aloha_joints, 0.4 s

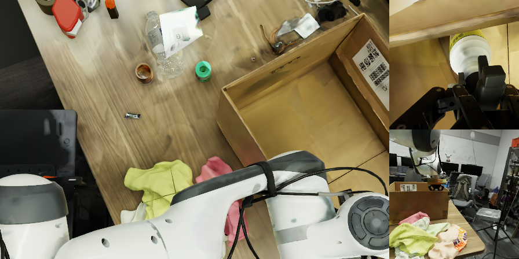R joints -10 49 17 -73 -19 136 -5, 816 23 206, 26 1 -96, -25 97 -6, 31. Camera 494 0 1089, 0 25 -97, 100 -1 0
[-0.182, 0.863, 0.295, -1.271, -0.329, 2.367, -0.090, 0.37]

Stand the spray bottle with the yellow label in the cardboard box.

[-0.184, 0.862, 0.296, -1.272, -0.327, 2.365, -0.096, 0.00]
